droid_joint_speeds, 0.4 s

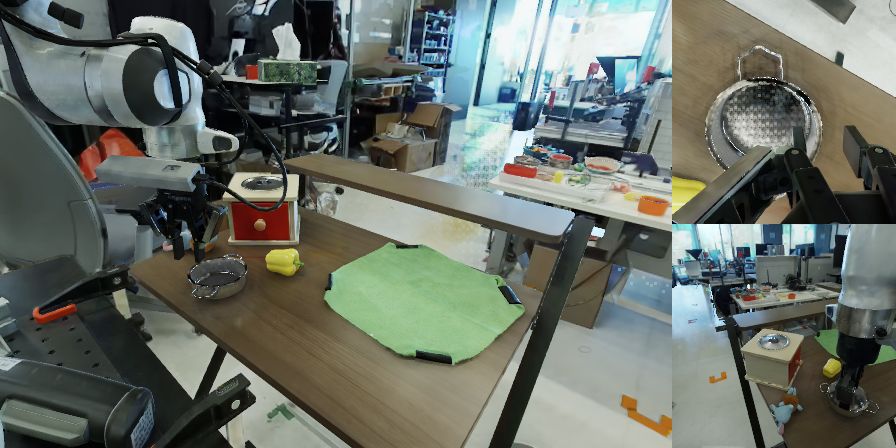R joints 17 35 7 -127 -13 161 0, 470 229 63, -3 -1 -100, -59 81 1, 34. Camera 244 -343 379, 65 64 -41, 72 -70 3

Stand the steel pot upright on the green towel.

[0.04, 0.11, -0.04, 0.05, 0.00, 0.06, 0.00, 0.62]
